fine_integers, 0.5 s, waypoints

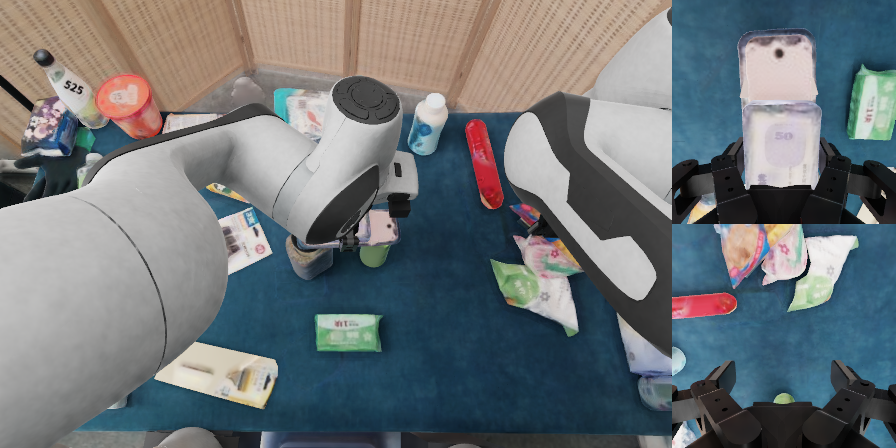R 430 -291 272, 0 0 -100, -100 -4 0, 85. L 415 -7 186, -1 5 -100, -100 -9 0, 59. Camera 146 -6 839, 38 2 -92, 5 -100 0
43043,-29121,27181,-22636,21781,76,8498,41457,-668,18561,-22979,20957,572,5855

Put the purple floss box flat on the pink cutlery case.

43031,-29144,27188,-22633,21789,70,8500,41986,-1141,18442,-22977,21005,552,1841
